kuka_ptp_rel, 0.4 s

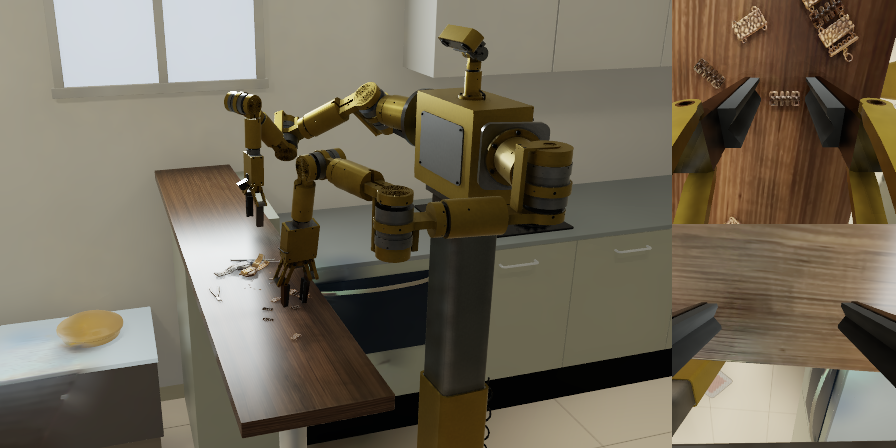R joints -47 41 85 -101 58 134 27, 433 -454 44, 2 1 -100, 5 -100 -1, 91. L joints 0 83 0 -67 -92 78 9, 466 70 22, 3 -22 -97, -99 -11 0, 38. Camera 946 1674 835, -33 -88 -34, -94 35 0

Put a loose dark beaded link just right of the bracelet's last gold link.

L: PTP_REL {A1 0.60, A2 -0.19, A3 0.26, A4 -0.47, A5 0.59, A6 -0.66, A7 -0.21}
L: GRIP(20.7)
